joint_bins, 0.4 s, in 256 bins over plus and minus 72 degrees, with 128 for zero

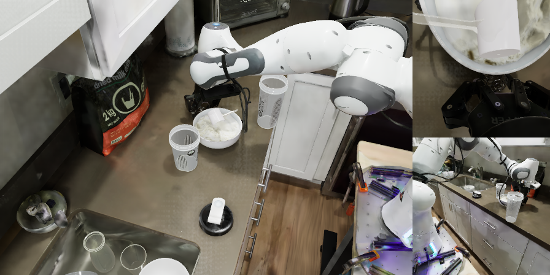R joints 14 45 -35 -87 38 127 12, 716 -145 21, 12 8 -99, 70 70 14, 52. Camera 402 688 836, 23 -65 -72, -94 -33 0

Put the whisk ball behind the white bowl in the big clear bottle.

128 128 128 128 129 128 127 32
